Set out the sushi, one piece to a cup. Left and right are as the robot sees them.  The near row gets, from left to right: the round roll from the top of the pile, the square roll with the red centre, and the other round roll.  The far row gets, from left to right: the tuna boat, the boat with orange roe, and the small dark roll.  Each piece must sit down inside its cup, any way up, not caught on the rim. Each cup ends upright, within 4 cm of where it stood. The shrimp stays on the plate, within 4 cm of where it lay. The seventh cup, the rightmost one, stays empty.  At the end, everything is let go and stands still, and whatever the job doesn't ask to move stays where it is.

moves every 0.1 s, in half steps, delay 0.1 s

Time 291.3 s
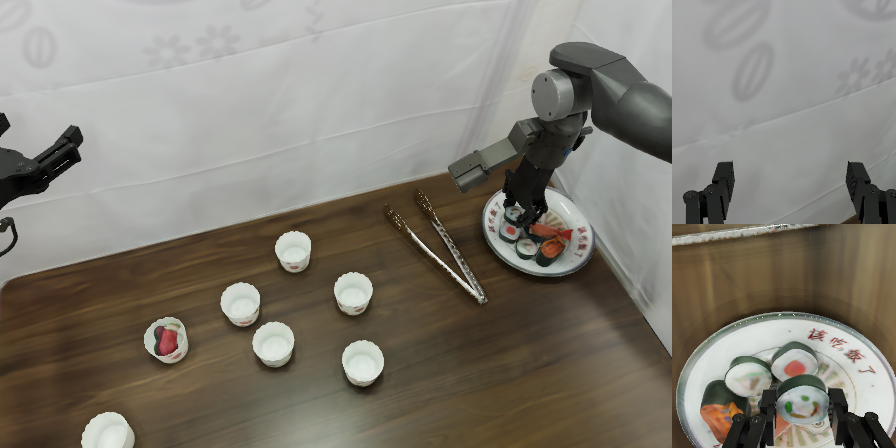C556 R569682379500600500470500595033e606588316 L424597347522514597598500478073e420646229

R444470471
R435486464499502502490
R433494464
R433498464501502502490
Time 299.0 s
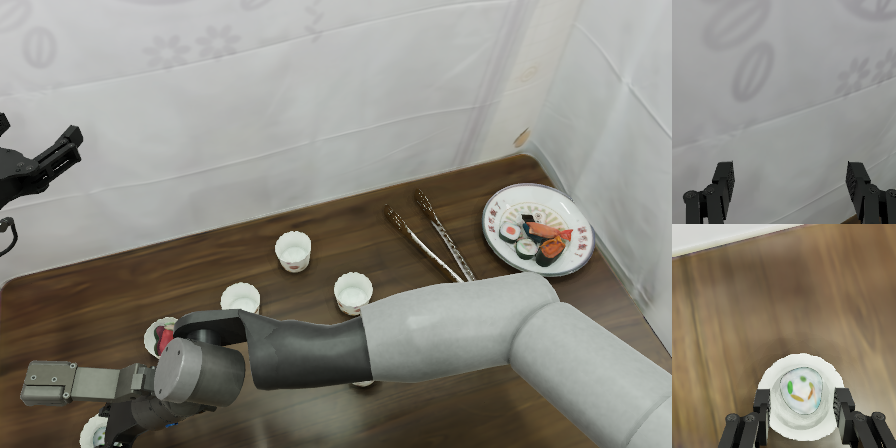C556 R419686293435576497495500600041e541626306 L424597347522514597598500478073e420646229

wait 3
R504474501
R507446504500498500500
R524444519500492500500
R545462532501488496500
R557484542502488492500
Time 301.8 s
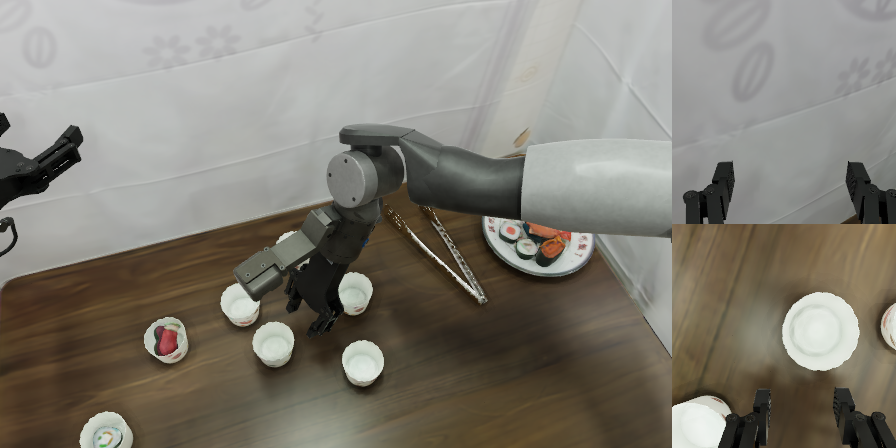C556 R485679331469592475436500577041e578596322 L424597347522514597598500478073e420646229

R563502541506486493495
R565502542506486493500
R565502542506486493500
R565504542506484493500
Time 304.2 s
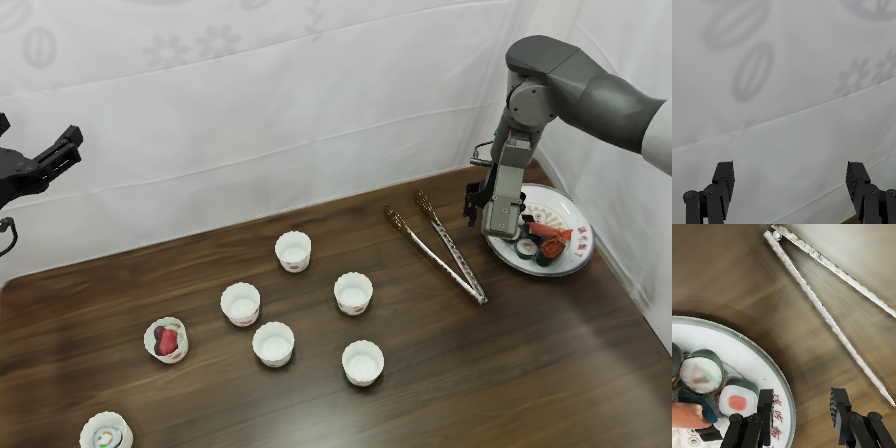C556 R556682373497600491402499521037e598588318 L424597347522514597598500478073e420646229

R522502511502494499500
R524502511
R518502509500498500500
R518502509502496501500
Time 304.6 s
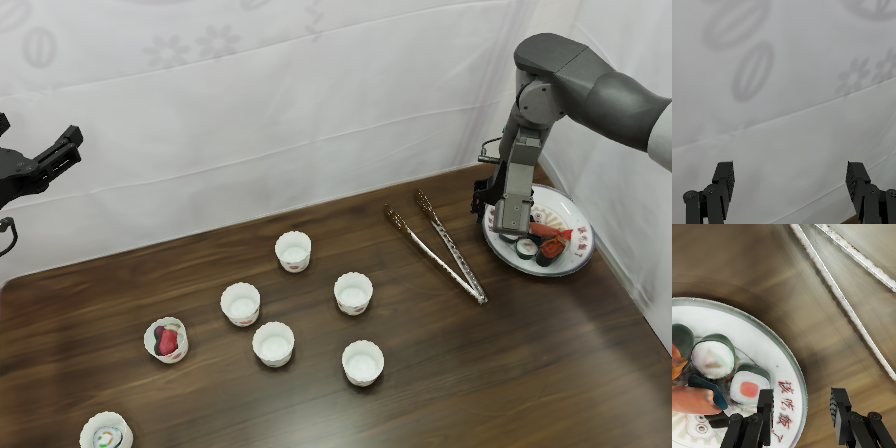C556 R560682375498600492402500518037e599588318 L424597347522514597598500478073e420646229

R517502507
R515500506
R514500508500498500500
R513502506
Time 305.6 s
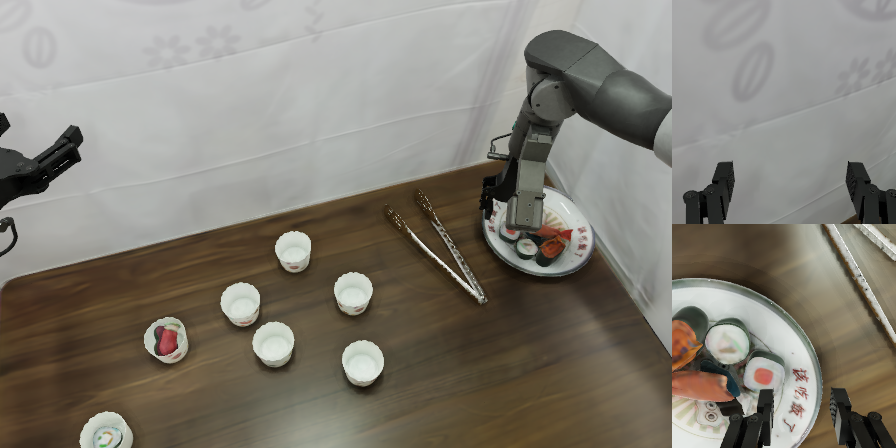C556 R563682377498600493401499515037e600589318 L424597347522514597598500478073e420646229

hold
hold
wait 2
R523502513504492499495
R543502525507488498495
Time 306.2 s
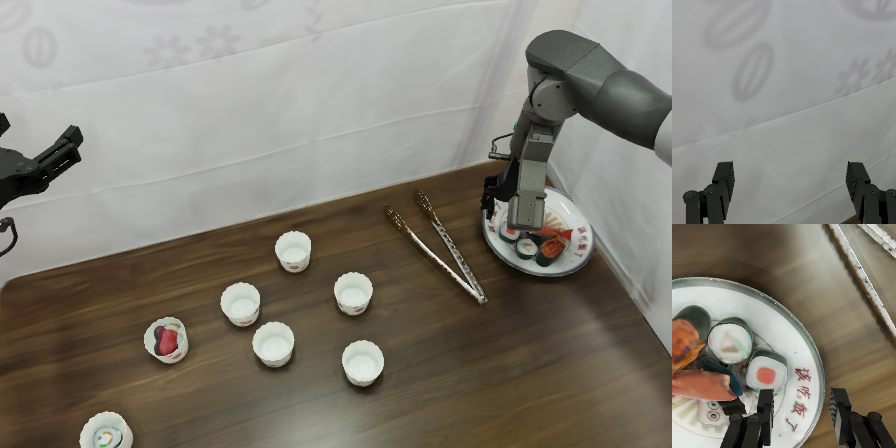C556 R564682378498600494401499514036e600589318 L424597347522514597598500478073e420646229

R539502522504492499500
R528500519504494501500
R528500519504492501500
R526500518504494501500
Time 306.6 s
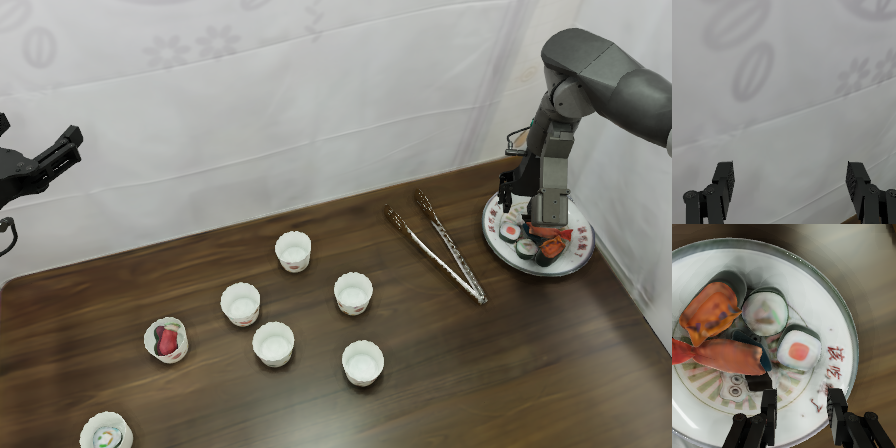C556 R572683382499600497400500507033e602590317 L424597347522514597598500478073e420646229

R516500511e509514498
R512500508502498501500e507512498
R510500509502496501500
R510500509
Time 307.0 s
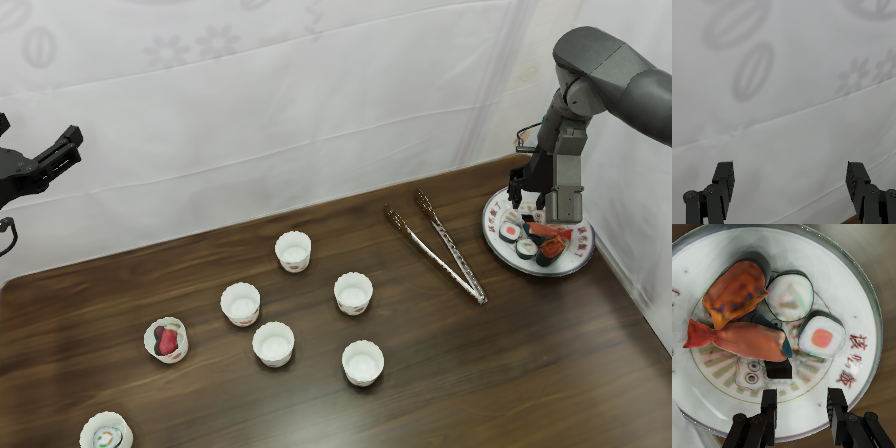C556 R575683384500600498400500504033e604592317 L424597347522514597598500478073e420646229

R510500509502498501500
R510500507502496501500
R512498508
R508498507
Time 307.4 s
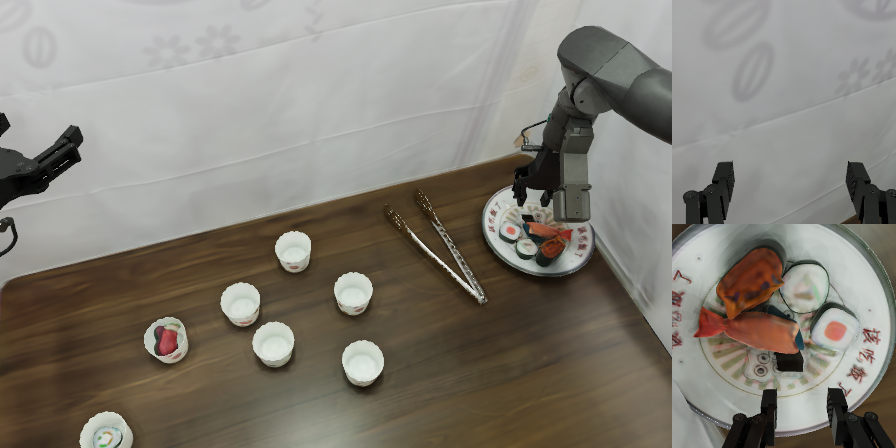C556 R578683386500600499400500501033e604592317 L424597347522514597598500478073e420646229

R503500505
hold
hold
hold
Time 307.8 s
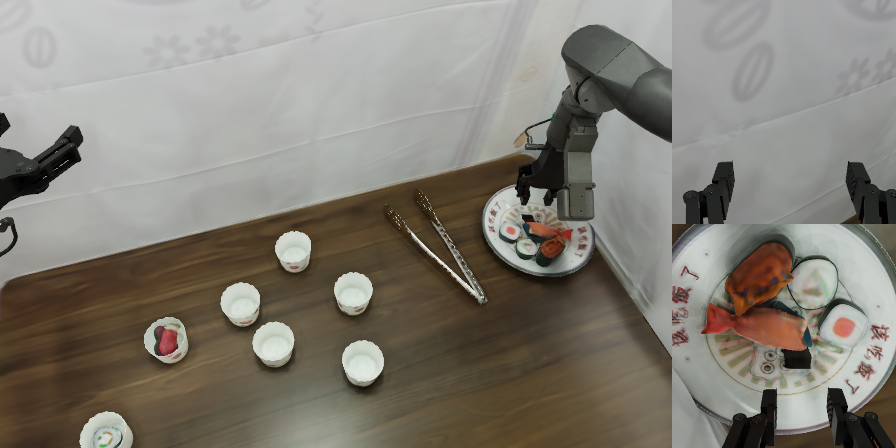C556 R579683386499600499400499501033e604593317 L424597347522514597598500478073e420646229

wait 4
R502520501501492498500
R502538501502488499500
R499536498500492500500
R499528498
R500526500500498500500
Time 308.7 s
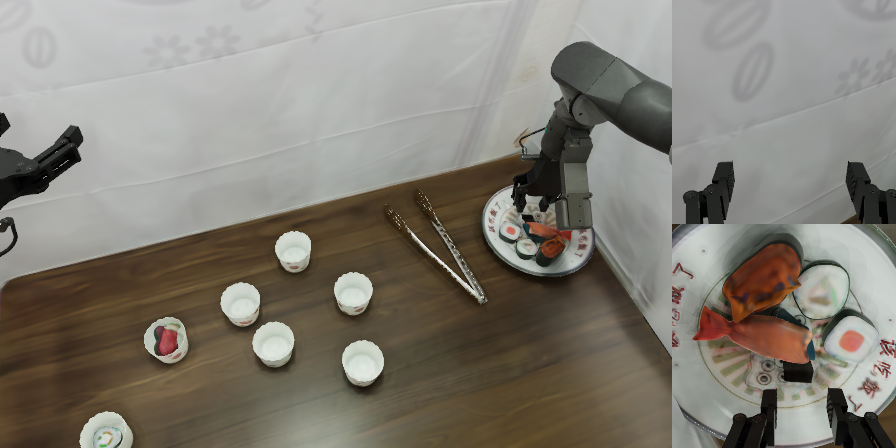C556 R579689387500600500400500495033e604596317 L424597347522514597598500478073e420646229

R500524500
R500518500
R501514502
R501514502
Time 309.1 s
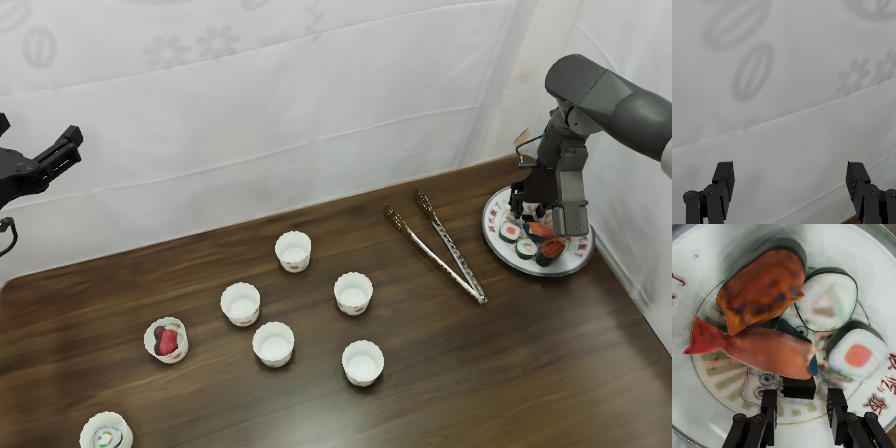C556 R579693387500600500400500494033e603598318 L424597347522514597598500478073e420646229

R500514500
R500514500e491496504
R500514500e488494505
R506506502
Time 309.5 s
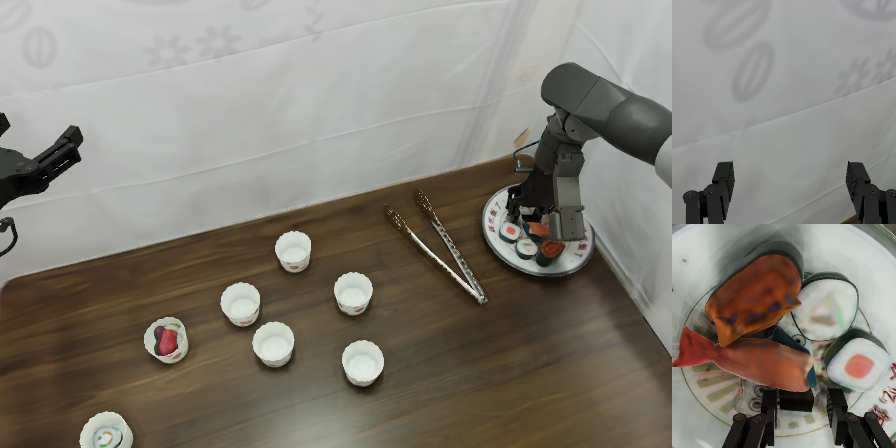C556 R578696386499600500400499494033e602599318 L424597347522514597598500478073e420646229

R506502502500500500477
R501498502500498500477
R502500501501500498485
R500500500500500500486
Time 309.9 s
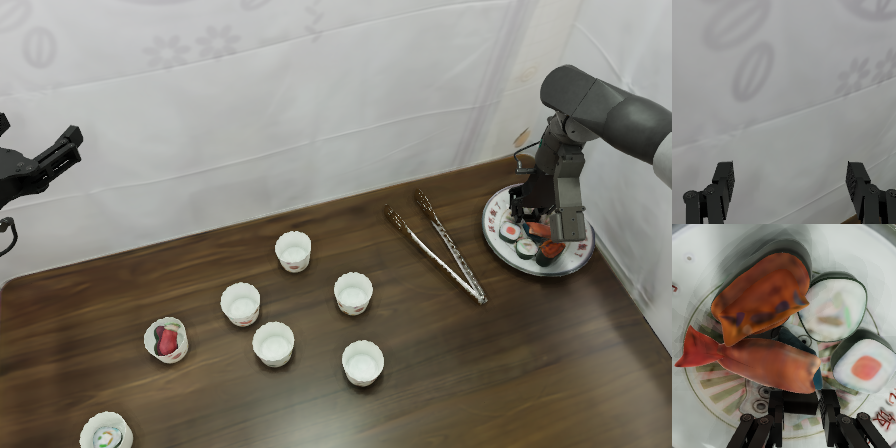C556 R579696387500600500400500494024e601599318 L424597347522514597598500478073e420646229

R500500500500500500486
R502500501500500500487
hold
hold
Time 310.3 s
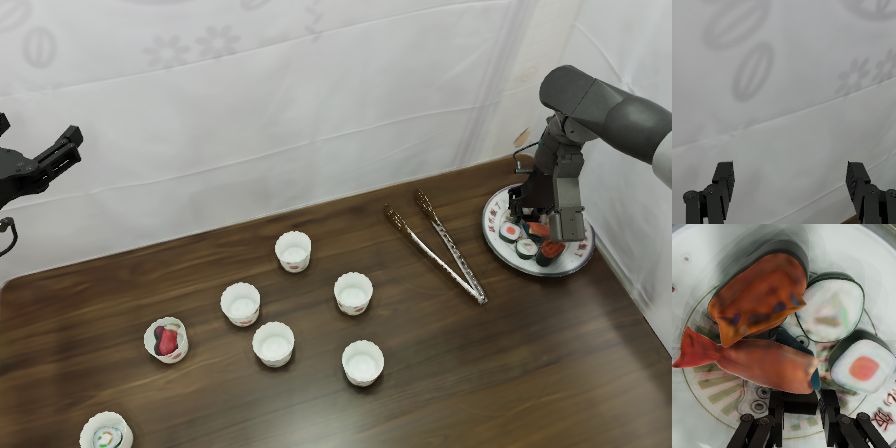C556 R579696387500600500400500494024e601599318 L424597347522514597598500478073e420646229

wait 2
R499486504
R498472508
R498448508
R497434503
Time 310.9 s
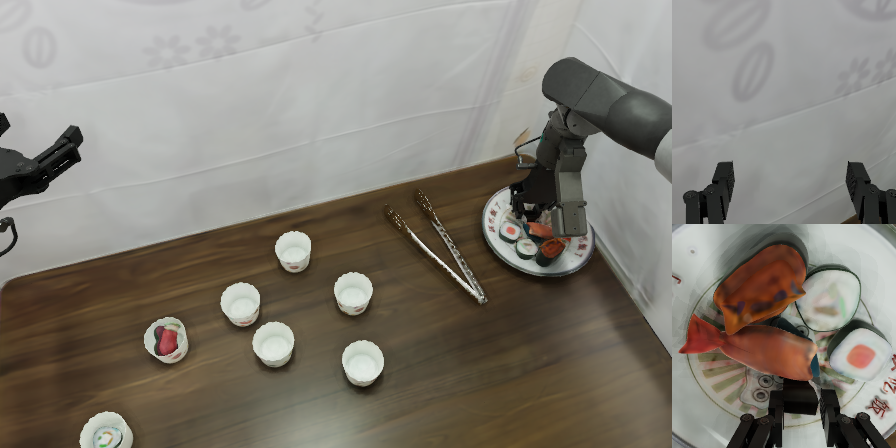C556 R579693387500600500400500494024e601597318 L424597347522514597598500478073e420646229

R489430501
R480434498500502500490
R458452494501506502490
R442468491501508502490
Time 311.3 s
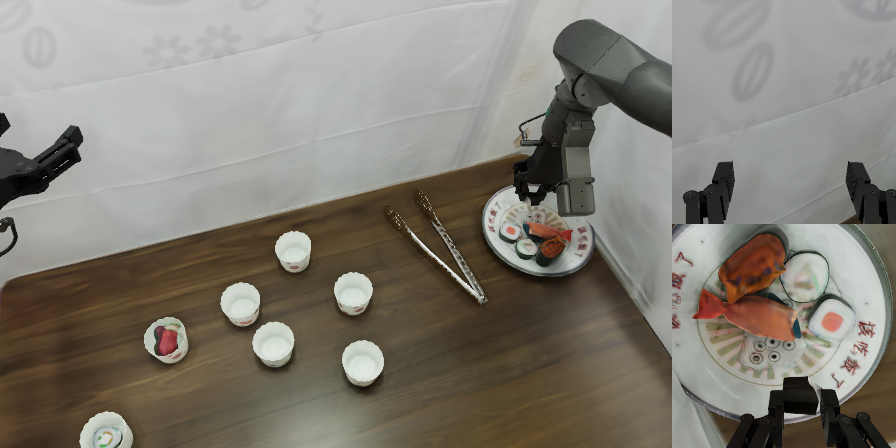C556 R575680387499600500400499496024e601590318 L424597347522514597598500478073e420646229

R435488487499508502490
R432496489499508502490e486508506
R431502486499508502490e488514507
R423504486500510506490
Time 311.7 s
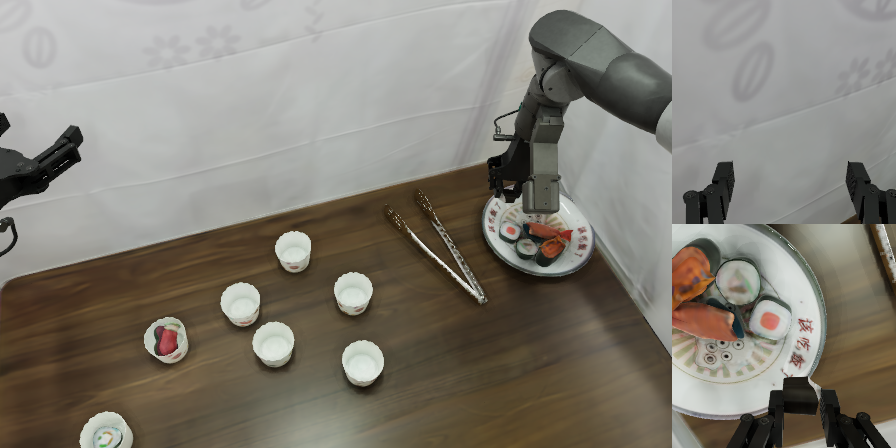C556 R563677385498600501400498503024e598588318 L424597347522514597598500478073e420646229

R425502486500508506490
R429502486499508504490
R429504486499508504490
R427504487501508504490
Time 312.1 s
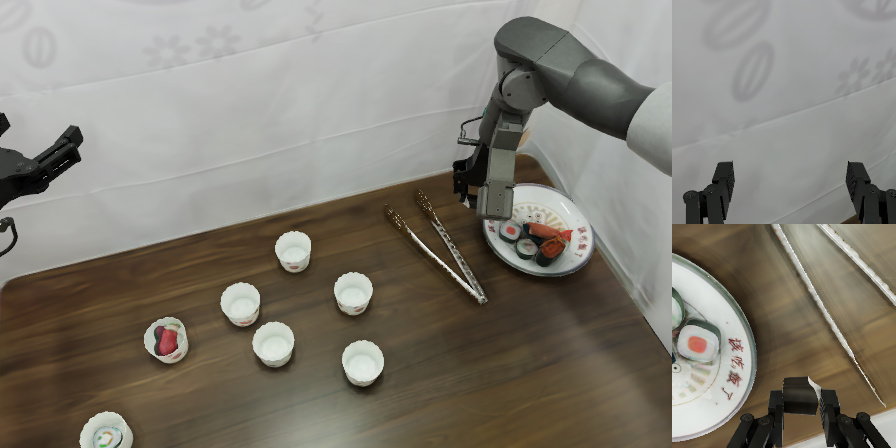C556 R549678383495600501401494510024e594589320 L424597347522514597598500478073e420646229

R429502488501510504490
R427502485499510504490
R429502486499508504490
R429502488501508502490
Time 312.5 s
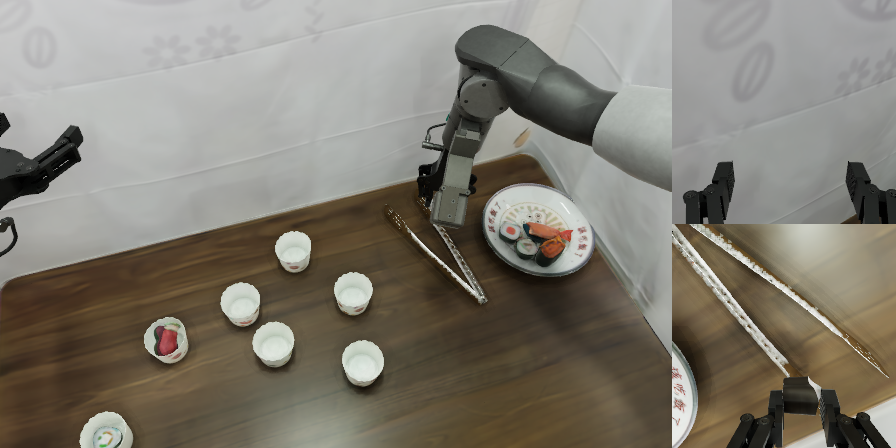C556 R535679381492600502402492518024e587589321 L424597347522514597598500478073e420646229

R429502488501510502490
R427504485501510504490
R429504486501510504490
R429502486499508504490
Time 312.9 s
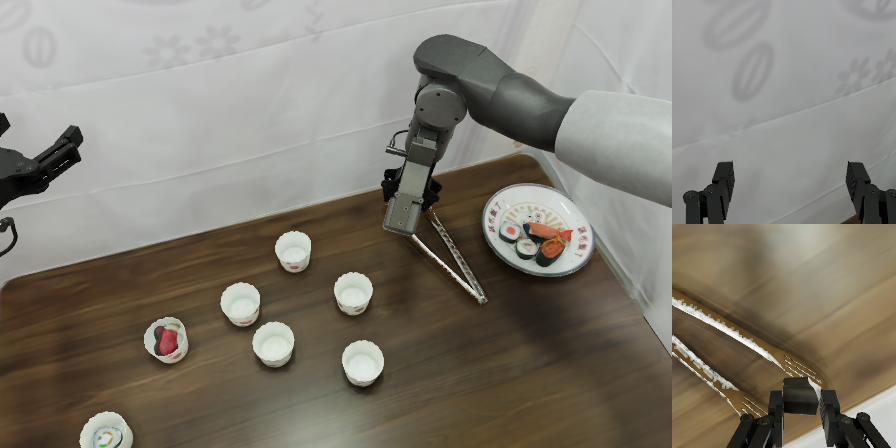C556 R521679378490599504404489525024e579590321 L424597347522514597598500478073e420646229

R429502486499508504490
R429502488501510504490
R429502488501510504490e449500496
R429502486501510504490e446502493
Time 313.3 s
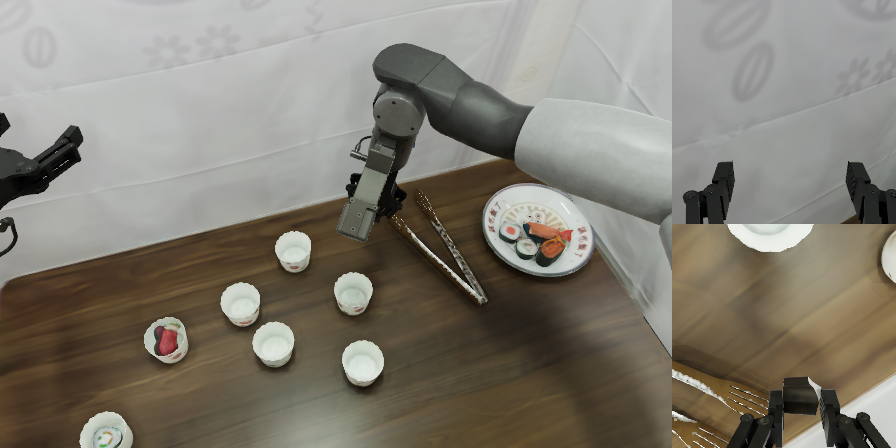C556 R505680375487599504407486533024e569592321 L424597347522514597598500478073e420646229

R434502491504510501490
R434502489501508502490
R455502489
R464502494499506502490
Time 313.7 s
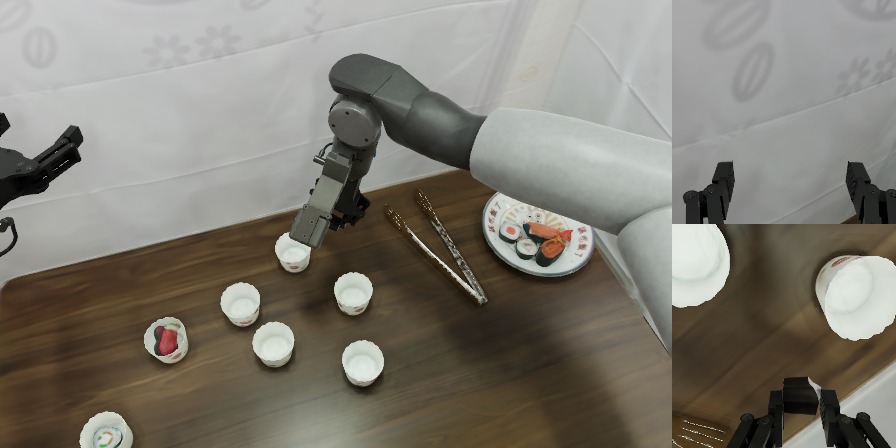C556 R493680374486599506408484537024e560593319 L424597347522514597598500478073e420646229

R464502494499508502490
R460502488
R469500493499504502490
R474500495
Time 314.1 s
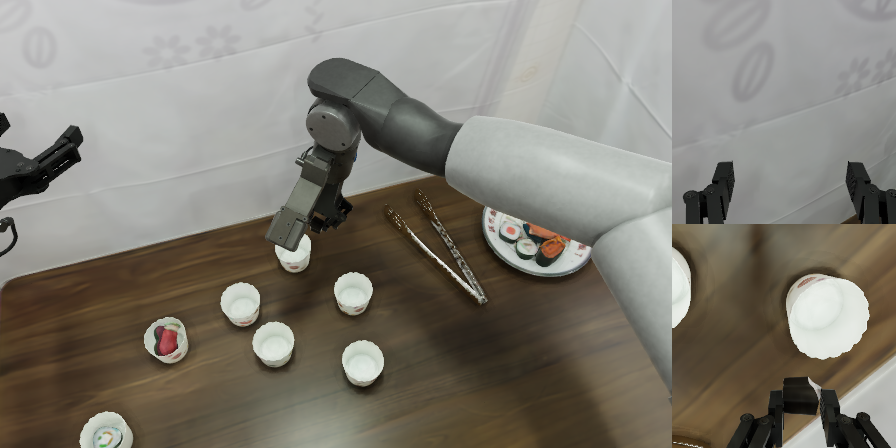C556 R487680373485599507410484541024e555595318 L424597347522514597598500478073e420646229

R479500494499504502490
R483502495
R483502495
R483500493499502502490
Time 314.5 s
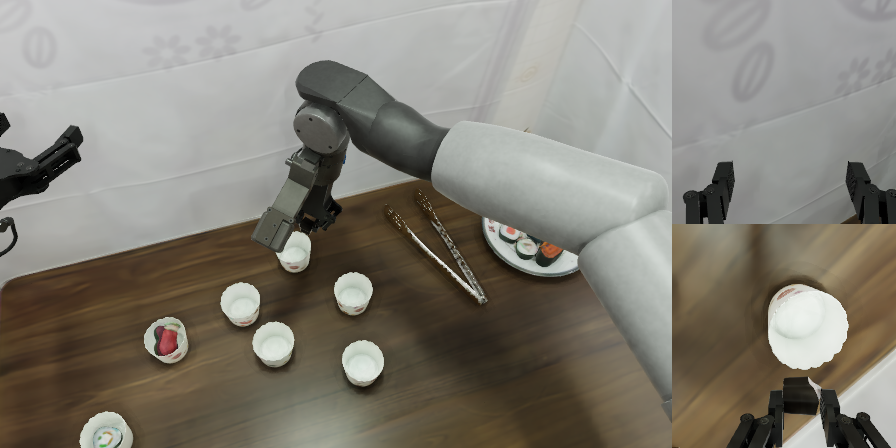C556 R484680373485599508411483543024e552596317 L424597347522514597598500478073e420646229

R483500493
R487500496
R491500495
R495500496
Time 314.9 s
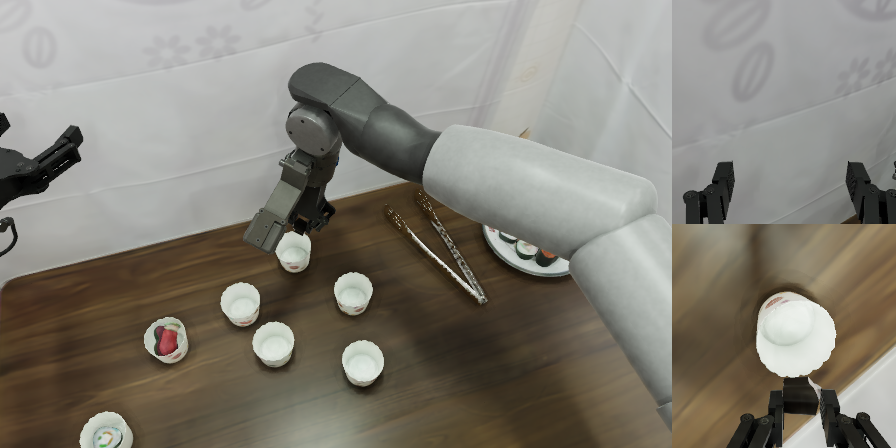C556 R482681372484598508412482543024e550597316 L424597347522514597598500478073e420646229

R497500497
R497500495
R497500495
R497500497
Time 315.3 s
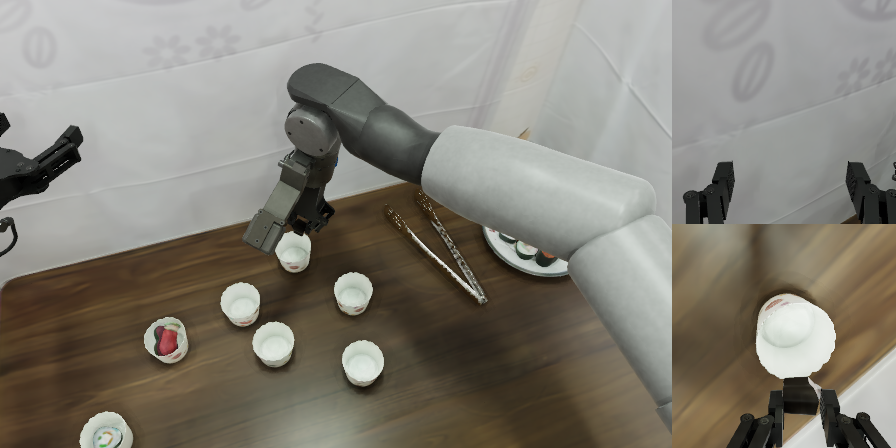C556 R481681372484598508412482543024e550597316 L424597347522514597598500478073e420646229

hold
hold
hold
R491512487
R487520480
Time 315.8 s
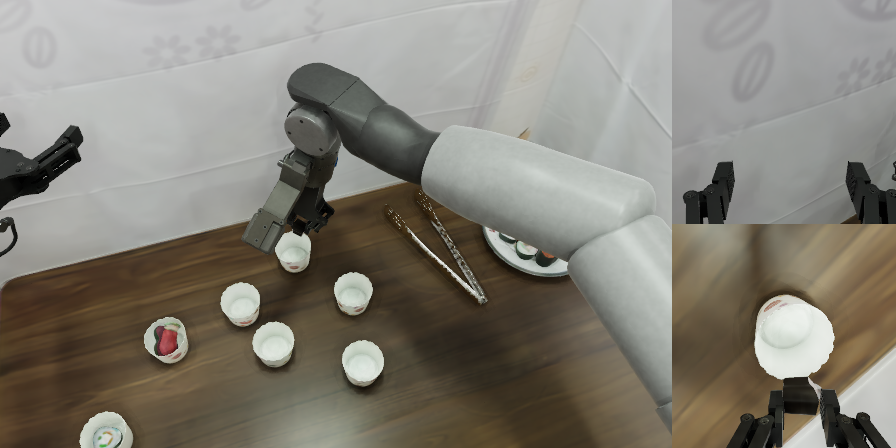C556 R481681372484598508412482544024e550597316 L424597347522514597598500478073e420646229

R489520480
R495518490
R497520495
R497520495
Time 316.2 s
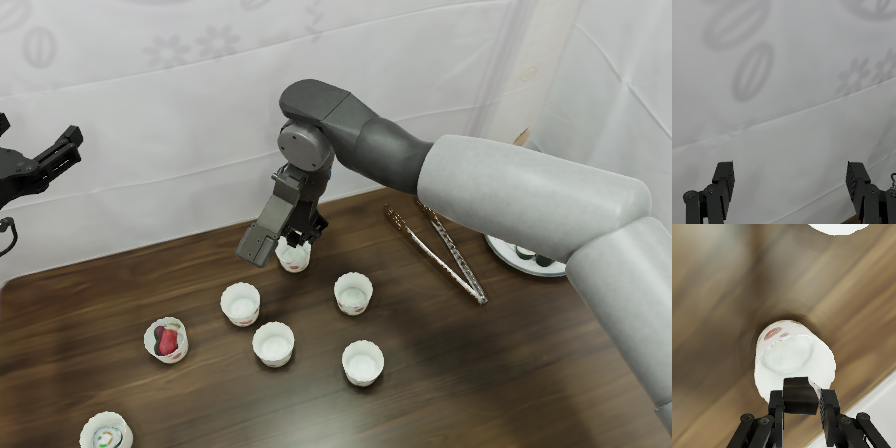C556 R479684368484598507412482543024e550598316 L424597347522514597598500478073e420646229

R499516498
R500514500
R501514502
R501516502
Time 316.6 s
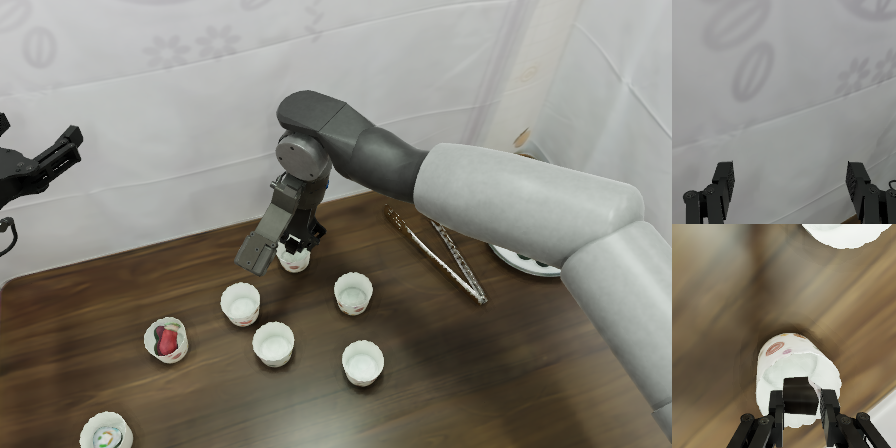C556 R478687367484598507412482543024e549600316 L424597347522514597598500478073e420646229

R501516502
R501510502502502499514
R501504502502502499506
hold
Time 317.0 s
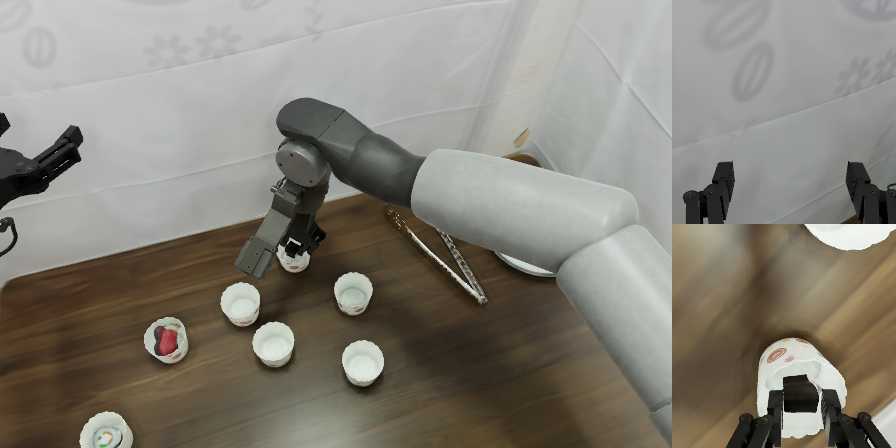C556 R478690367484598508412482544028e548601316 L424597347522514597598500478073e420646229

R503498503
R503498503
R503500503
R501500502
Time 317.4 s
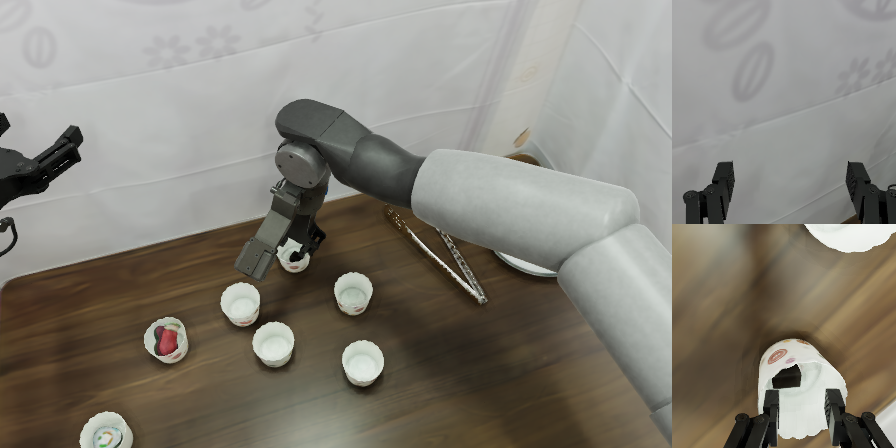C556 R478690367484598508412482544030e549600316 L424597347522514597598500478073e420646229

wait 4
R500474500
R502446501
R515434504498508501500
R528440504498516501500
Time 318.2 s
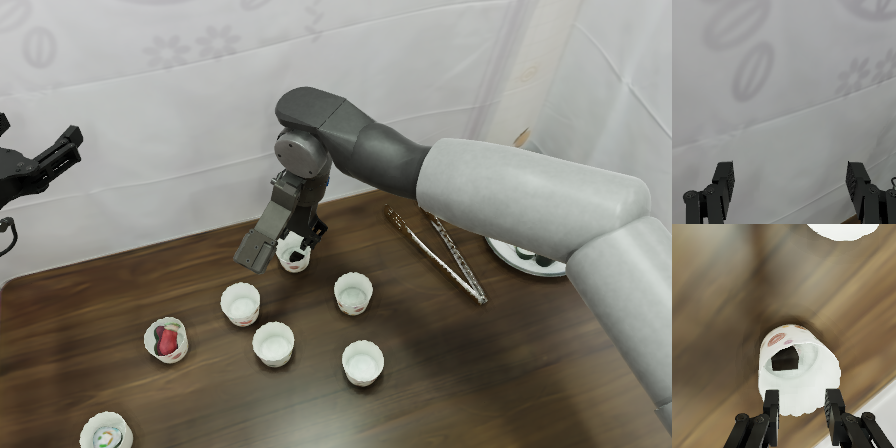C556 R480682368485599508413483546030e552596317 L424597347522514597598500478073e420646229

R549466504496524501500
R560486503494528500500
R568500503494532500500
R566502503494532500500
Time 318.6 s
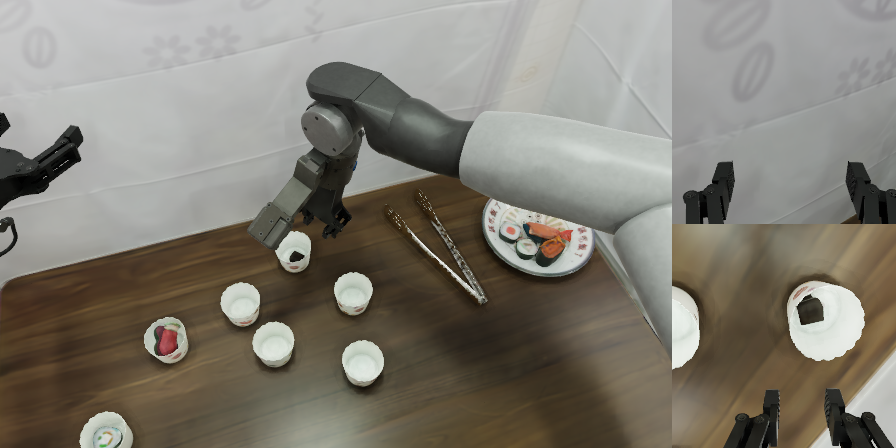C556 R490678369487599508423484561030e561591319 L424597347522514597598500478073e420646229

R568502503493530502500
R567502505493530502500
R567502507493532502504
R567504507495532503500
